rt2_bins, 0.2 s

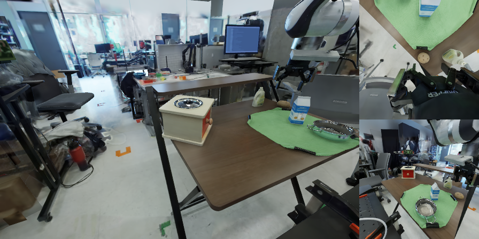R 713 -243 91, 10 -3 -99, 62 79 4, 84. Camera 260 448 288, 84 -29 -46, -34 -94 -3

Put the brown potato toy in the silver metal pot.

0 127 125 115 128 129 128 13
